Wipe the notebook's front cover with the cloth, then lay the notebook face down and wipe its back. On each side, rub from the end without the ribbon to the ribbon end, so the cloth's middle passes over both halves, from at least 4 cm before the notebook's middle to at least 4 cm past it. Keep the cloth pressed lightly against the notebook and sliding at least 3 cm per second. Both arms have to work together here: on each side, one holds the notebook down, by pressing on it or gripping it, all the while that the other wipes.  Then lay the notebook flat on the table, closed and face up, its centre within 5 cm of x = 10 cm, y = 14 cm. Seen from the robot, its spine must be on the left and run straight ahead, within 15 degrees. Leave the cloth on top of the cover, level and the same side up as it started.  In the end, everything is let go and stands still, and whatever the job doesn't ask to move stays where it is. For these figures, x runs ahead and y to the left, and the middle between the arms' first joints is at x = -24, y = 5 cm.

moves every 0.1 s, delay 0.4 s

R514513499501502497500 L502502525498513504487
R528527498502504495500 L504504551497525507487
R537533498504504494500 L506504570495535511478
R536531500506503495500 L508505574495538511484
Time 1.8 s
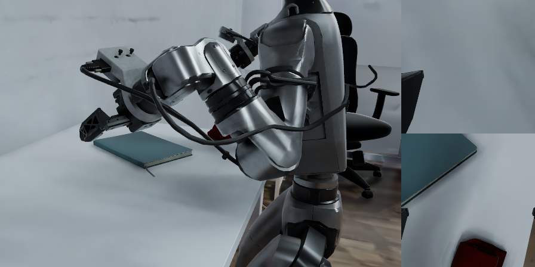C516 R511534526421561493494505600082e574527511 L467538398438558553563496578082e524536377

R531526500506502495500 L509506574494539511477
R527523500506502496500 L509507575495538510484
R519517500505501497500 L510508574495538510478
R515514500503501497500 L510509573495538509485
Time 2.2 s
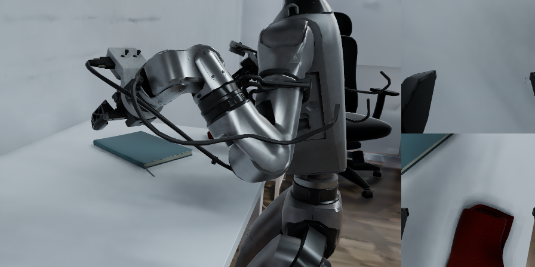C516 R521544525426567496500506600082e582529503 L467539414449556566581506558061e521538380

R508507501502500498500 L511510572494538510478
R505503500 L511510572494537510484
R502501500 L509511562494533509485
R502501500 L508510553495529507492
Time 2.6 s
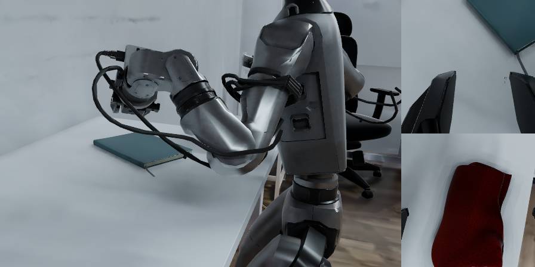C516 R531552525429570501503501600082e590529494 L469540440475555580597520516033e511538386

L506508538496521506489
L504505530497516505494
L502501516498509504500
L501498509500505502500
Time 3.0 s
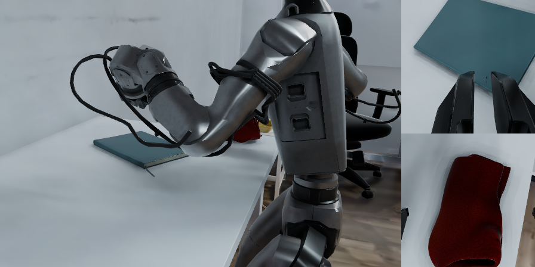C516 R532554525430571502503500600082e590529492 L471542464503558581591531474009e499534398

L500495503
L500493503
L500492503502501502500
L500492504502501502500
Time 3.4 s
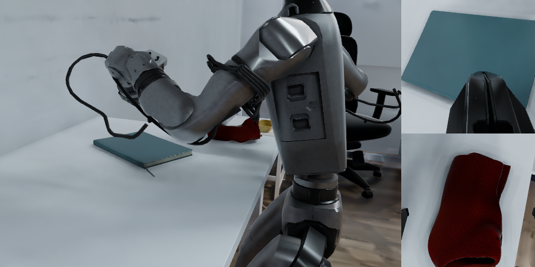C516 R532554525430571502503500600082e591529492 L472545472515562577585533458000e495532405

L500493503
L500495502
L500497501
hold
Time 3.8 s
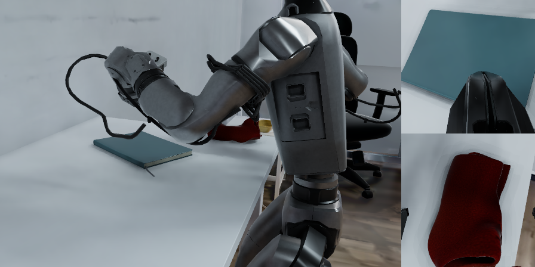C516 R532554525430571502503500600082e591529492 L472545472515562577584533457000e495532405

hold
hold
hold
R484514502500506498500 L490513500497503507500
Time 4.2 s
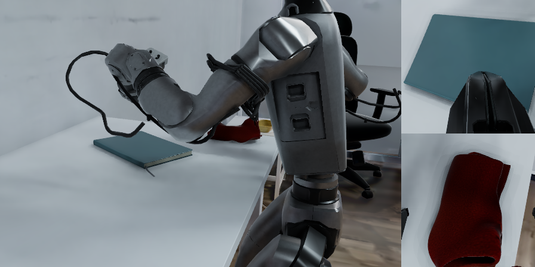C516 R532554525430571502503500600082e590529492 L472544473515562577583534457000e494532406

R467528505500511495500 L479526499493507515500
R464532504499511494500 L471536499490509520500
R474530501498509493500 L471540498489510521500
R489519501499506495500 L472541498489510521500
R495510500499503497500 L472541497489510521500
R499503500 L477535497491508517500
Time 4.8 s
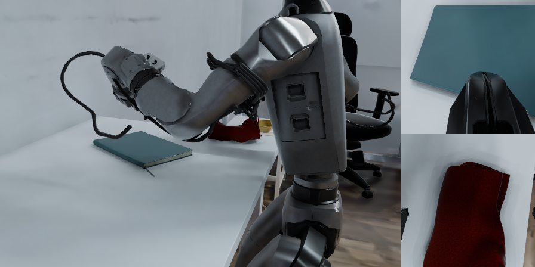C516 R525558526431572507510500600082e586533494 L468548473511566574578541452000e494531407

L482529496492506513500
R498499500 L491518496495504507500
R498499500 L496509497497502503500
L499503498
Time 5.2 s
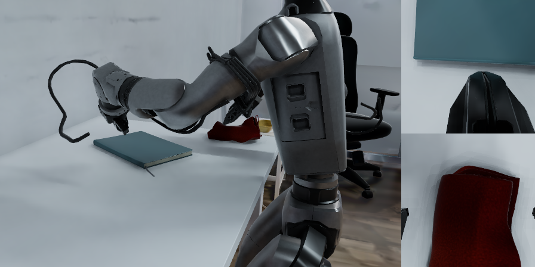C516 R521565526436576510516500599082e580536496 L458560473501576565560552439000e491528412

hold
hold
hold
hold
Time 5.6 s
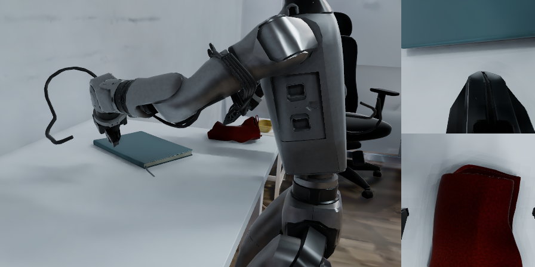C516 R521565526436576510517501599082e580536496 L454566472497580561553553433000e491526415

R498513501500500497500
R496527502499501493500
R497534502498501491500
R500534501498501491500
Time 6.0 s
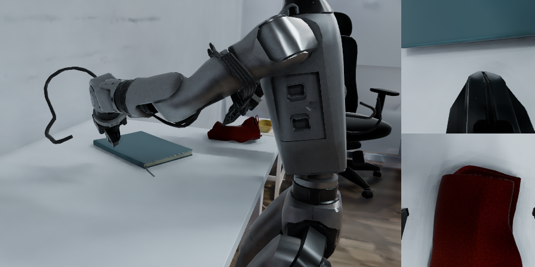C516 R520565526436576510517501599082e580536496 L454566472497580560552553433000e490526415

R501524500499500494500
R500515500
R500507499
R500504499
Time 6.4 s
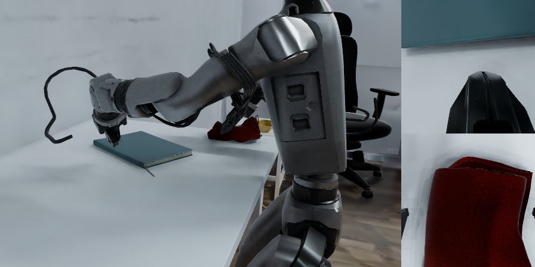C516 R519572527442581510517500598082e577537497 L454566472497580560552553433000e490526415

R501504498
R501504498
R502504498
R502504498
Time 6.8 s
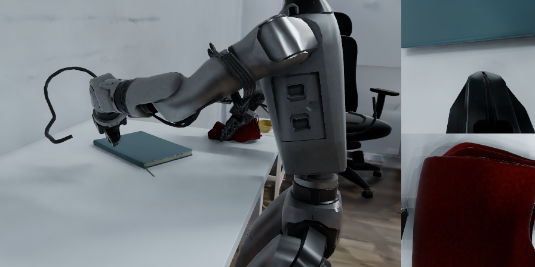C516 R519577527445583510517499599082e576538497 L454566472497580560552553433000e490526415

R502504498
R502504498
R502503498
R502503498
R502498498
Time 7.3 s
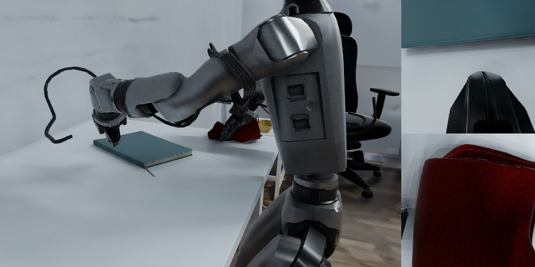C516 R519577527444582510516499599082e576538497 L454566472497580560552553433000e490526415

R502493498
R502495498
R500497500
R499500500500500501460
R499500500500500501460
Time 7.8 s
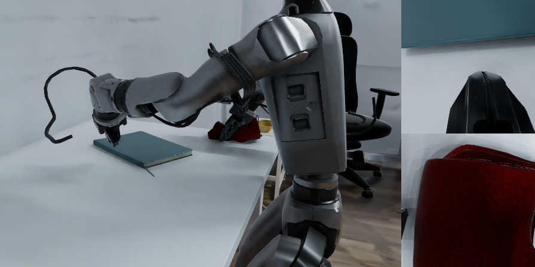C516 R519577527445583510517499599082e576538497 L454566472497580560552553433000e490526415

R499500500499500501460
R499500499499500501460
R500500499499500501460
R500499500500500500460
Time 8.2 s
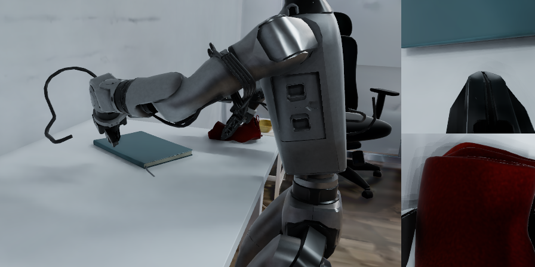C516 R520576527446583511518499598065e576538497 L454566472497580560552553433000e490526415

hold
hold
R500491499500495500490 L501510502500496500500
R500482499500490500490 L502520503500492500500
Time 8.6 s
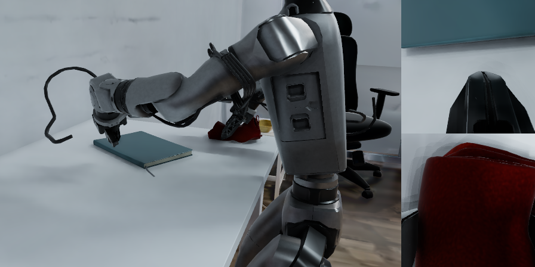C516 R520576527445583511518499598062e576537497 L454566472497580560552553433000e491526415

R499476499500486500490 L503527504499490500500
R499474499500486501490 L503528504499489501500
R492483498500489501490 L508519508499493502500
R484491497500492501490 L514511510499496502500
R479498497500494501490 L521503510
R481501497500495499490 L525501507
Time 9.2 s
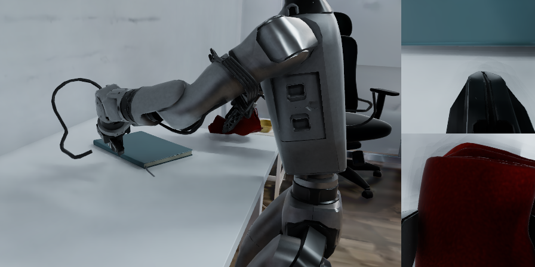C516 R520570527445583504506499600062e577534501 L455572473492579561559553439000e493530415

R482502497500495499490 L530500507
R481501498500495499490 L530500507
R481501498500495499490 L529499508
R481501498501495499490 L529500508
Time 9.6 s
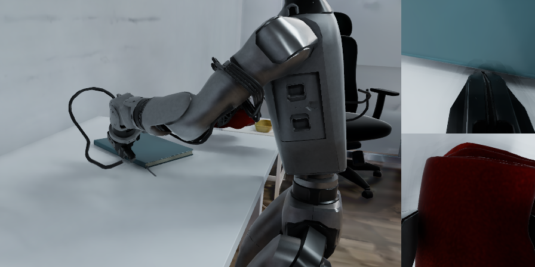C516 R514567526443582498496499600062e574533506 L460576476487579560562553443000e496534414

R481501498501495499490 L530500511
R481501498501496499490 L530500511
R480500500501496499490 L529500513
R480500500501495499490 L528500513
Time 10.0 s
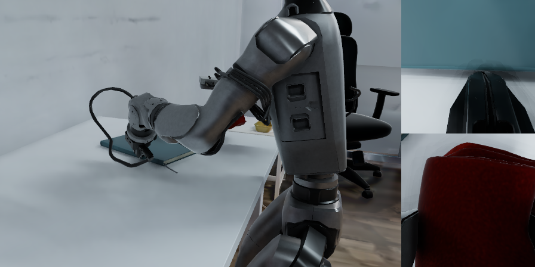C516 R507567524444582493489501599062e568533509 L469576478487579560562553442000e500539412

R480500500501495499490 L529500514
R480500500502495500490 L528500514
R479500499502495500490 L524500513
R479499500502495500490 L519501511
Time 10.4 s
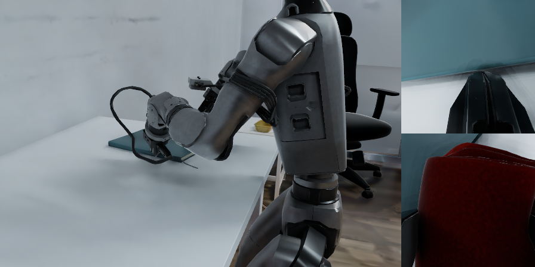C516 R500567522445583489483502599062e562533511 L478576482488579559562553442000e504542414

R479499500501495500490 L512501506
R479499500501495500490 L508501503
R479499500502495500490 L504491496
R478498499502495501490 L502481492
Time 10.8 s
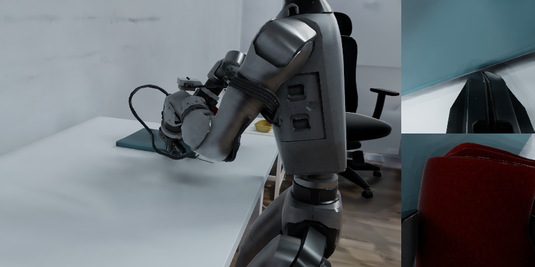C516 R493568521446583487478501597062e556532512 L485576486487580559562553442000e507544417

R478499498501494501490 L501482497501513503500
R477498498501494501490 L500488504501524507500
R477498499501494500490 L504495510500534508500
R477498498501495500490 L506498511500536507500
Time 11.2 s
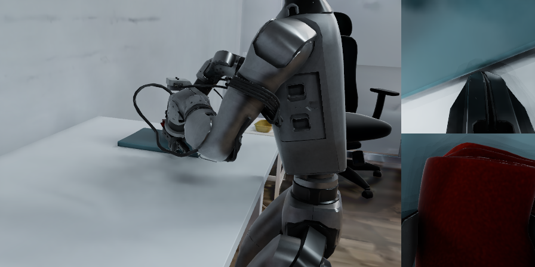C516 R486568521447583484472501596062e549530513 L487575486488580559561553441000e507544417

R478499498501495500490 L506500510500536507500
R478498498502495501490 L507501509500536506500
R477497499502494501490 L506503507500536507500
R477497498502494501490 L507504506500536506500
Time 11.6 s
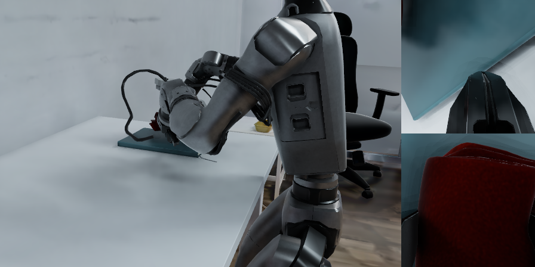C516 R479568519448583480466501594062e542528513 L485569488497579561537558427000e501539417

R479498499501495501490 L506509503499527504500
R482498499501495501490 L504515500498518502500
R486497500501496501490 L502522497498508501500
R488496500502497501490 L500525495498503501500
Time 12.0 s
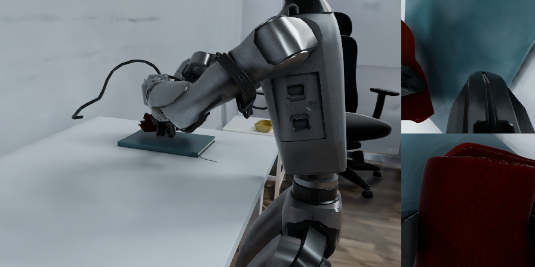C516 R472568518449583477460501592062e535526511 L486567493515579559497560420000e494529423

R491495499502498501490 L500522493496501500500
R493494499 L497519489494500501500
R494493500 L498511491495500501500
R494492500 L500509494497500501500
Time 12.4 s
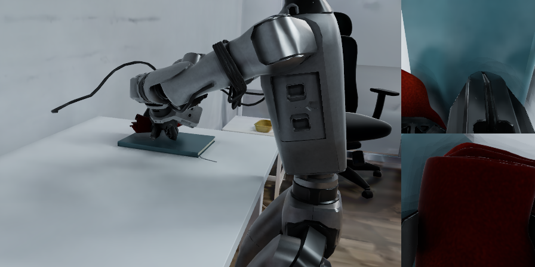C516 R467569518451583474457502590062e529524510 L487571495525579556479560423000e494523432

R494492500 L500508494497500501500
R494492500 L500508494497500501500
R495494500 L500508494497500500500
R497497500 L500508495497500500500
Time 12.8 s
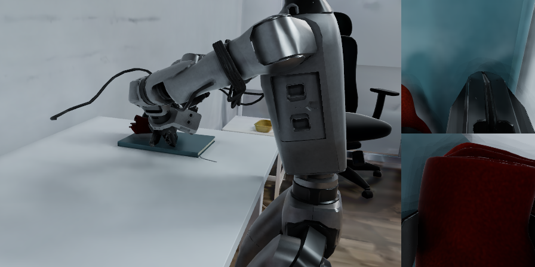C516 R467570518451583474456502590062e528523509 L487574494525580554479559422000e495523434

R498498500 L500507494497500500500
L500507495497500501500
L501506496497500501500
L501506496497500501500
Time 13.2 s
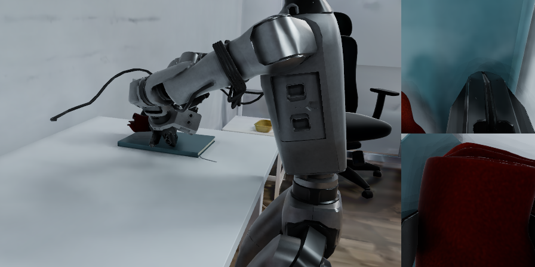C516 R466568517450583475455501589062e527523509 L487574494525580555479560423000e494523433

L501506496
L501506496
L501506496
L501506496
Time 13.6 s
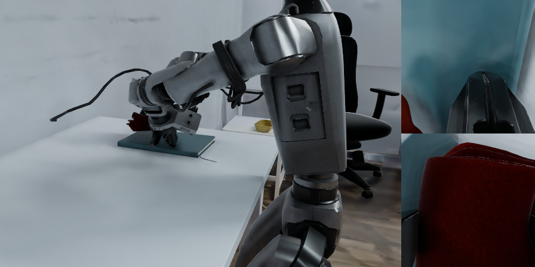C516 R465568517450583475455500589062e527522509 L487574494525580555479560423000e495523434

R489503501500509500490 L501506496
R479505501500518500490 L501506496
R483511501499516499490 L501506496
R495516505500509498490 L501506496
R501515505500503499490 L501506496
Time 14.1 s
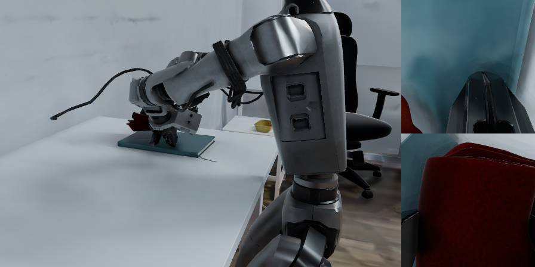C516 R465568517450583475456500590062e526522508 L487574494525580555478559423000e494523433

R501511502 L501506496
R500506501 L501506496
R500503500 L501506496
R501503499 L501506496
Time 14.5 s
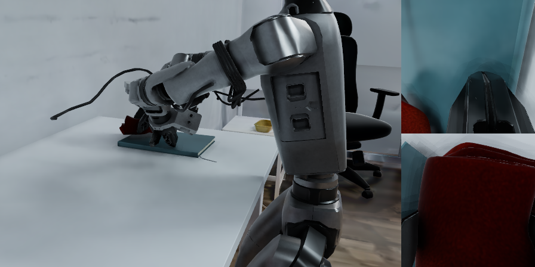C516 R460571517448583482469501595062e521521504 L487574494525580555478559423000e494523433

R501503499 L501506496
R501503499 L501506496
R502503499 L501506496
R501503499 L501506496
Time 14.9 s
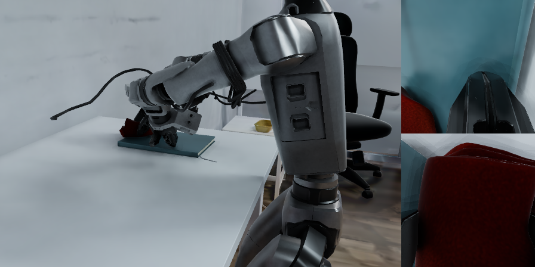C516 R460573518447583482469501595062e520520504 L487574494525580555478559423000e494523433

R501502499 L501506496
R502502499 L501506496
R501502499 L501506496
R501502499 L501506496
L501506496
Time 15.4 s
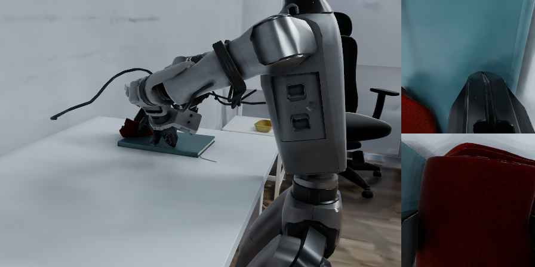C516 R460573518447583482469500595062e520520504 L487574494525580554478559423000e494523433

L501506496
L501506496
L501506496
L501506496
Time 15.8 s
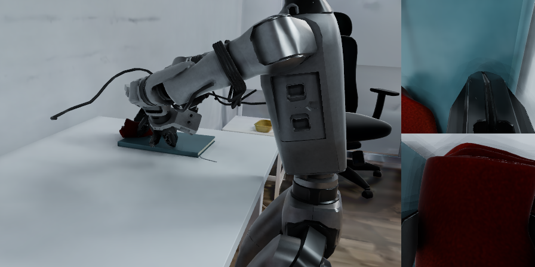C516 R460573518446583483469500595062e521521504 L487574494525580554478559423000e494523433

L501506496
L501506496
L501506496
R511501497 L501506496
R521501493 L501506496
R527499491 L501506496
R530499491 L501506496
R530499491 L501506496
R530499491 L501506496
R530499491 L501506496
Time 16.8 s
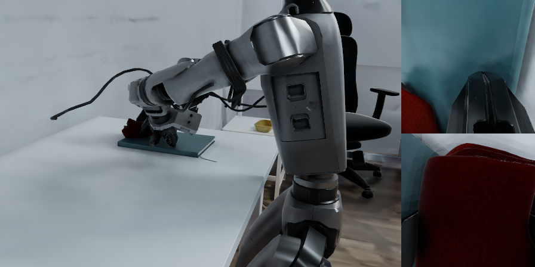C516 R463573517445582483468498595062e526525506 L487574494525580555478559423000e494523433

R530499492 L501506496
R530499493 L501506496
R530499493 L501506496
R531499494 L501506496
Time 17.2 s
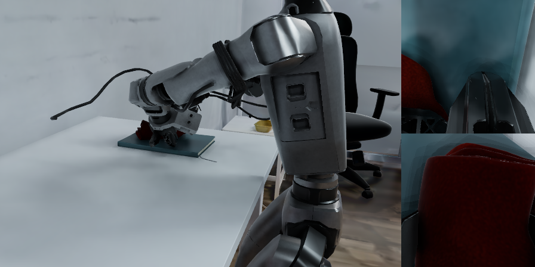C516 R472573513445582483468498595062e537532508 L487574494525580555478559423000e494523433

R531499494 L501506496
R530499494 L501506496
R527499495 L501506496
R521499497 L501506496
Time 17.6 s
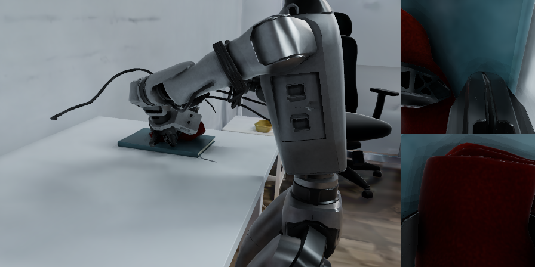C516 R482573510445582483468499595062e547535508 L487574494525580555478559423000e494523433

R516486499 L501506496
R514473500 L501506496
R509476501 L501506496
R504488502 L501506496
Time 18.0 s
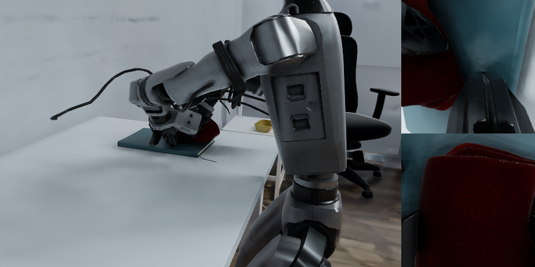C516 R491573507445582483468499595062e555537507 L487574494525580555478559423000e494523433

R500498503 L501506496
R500500503 L501506496
R500500500500500500490 L501506496
R500500500 L501506496
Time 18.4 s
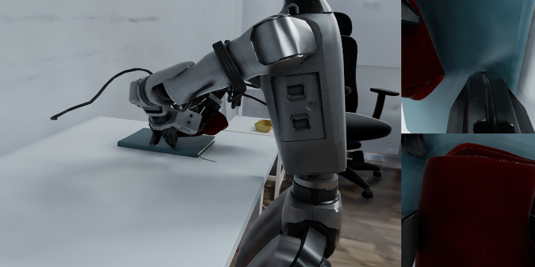C516 R496568506447583483469500595062e558535509 L487574494525580555478559423000e494523433

L501506496
R500499503 L501506496
R500498503 L501506496
R500498503 L501506496
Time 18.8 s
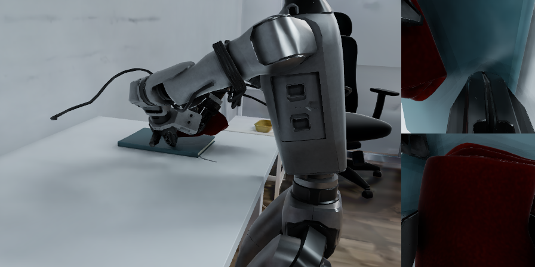C516 R496568506447583482469501595062e558536508 L487574494525580555478559423000e494523433

R500498503 L501506496
R500498503 L501506496
R500499502 L501506496
L501506496
L501506496
L501506496
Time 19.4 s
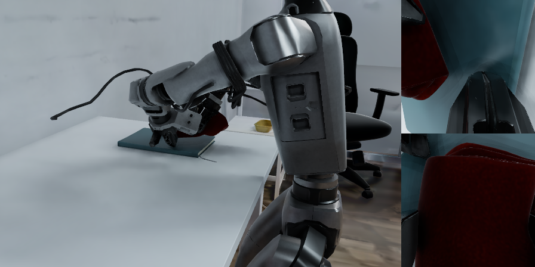C516 R496568506448583482469501595062e558536508 L487574494525580555478559423000e494523433

R502501522500509500490 L501506496
R505503544500518500490 L501506496
R507504561500524500490 L493499498498498506500
R507504565501526501490 L485492499498496513500
R507505564501526501490 L482492490495496513500
R507507562501526500490 L482492482493497510500
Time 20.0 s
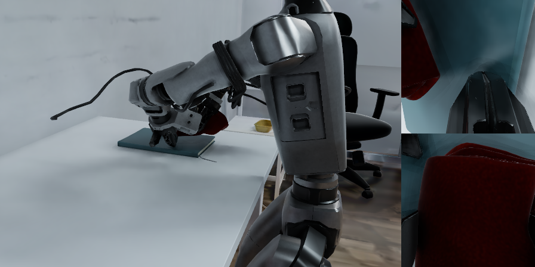C516 R496568509446583485474501597062e558535509 L487574494525580555478559423000e494523433

R504515540501517500490 L490497483495499504500
R502523519500508500490 L496500489497500501500
R498519500 L499506496
R497511493 L500510500
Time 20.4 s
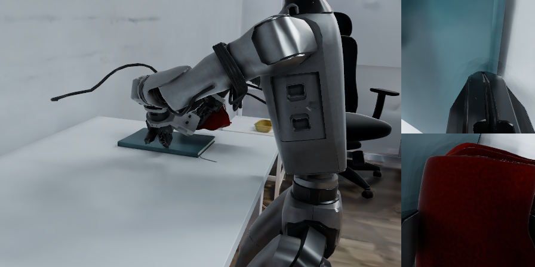C516 R498569530444583501503501600062e558535509 L482574490512587549473550418000e493524429

R497507485499499499490 L502509506
R496506481498498499490 L504505512
R496506481496498499490 L508499518503501499500
R496505482495497500490 L510496519504502499500
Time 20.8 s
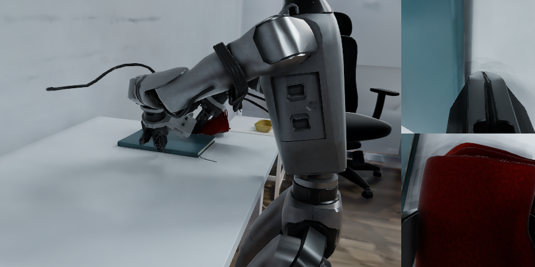C516 R498575536444582507514501599062e556536508 L480575485510589544473545415000e492525426

R497505484495496500490 L512493519506503498500
R497505485495497500490 L516490523508504497500
R497505486495497500490 L516491522508503497500
R497505486495497500490 L516491520508503496500
